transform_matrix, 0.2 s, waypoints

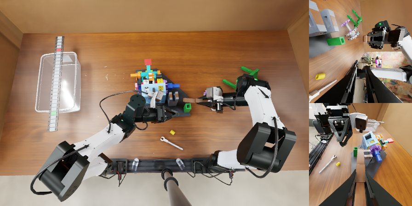R 264 -177 175, 11 87 -48, 99 -8 9, 18. L 209 -63 175, 9 -96 -27, -12 -28 95, 22. Camera 29 18 894, 30 0 -95, -1 -100 -1
right matrix: -0.042 0.993 0.112 0.264 0.483 -0.078 0.872 -0.177 0.874 0.091 -0.477 0.175; gripper: 0.018
left matrix: 0.989 -0.119 0.088 0.209 0.052 -0.281 -0.958 -0.063 0.139 0.952 -0.271 0.175; gripper: 0.022

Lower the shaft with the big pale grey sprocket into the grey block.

right matrix: -0.033 0.982 0.187 0.291 0.522 -0.142 0.841 -0.205 0.852 0.125 -0.508 0.176; gripper: 0.000
left matrix: 0.970 -0.234 0.068 0.216 -0.011 -0.320 -0.947 -0.082 0.243 0.918 -0.313 0.174; gripper: 0.023
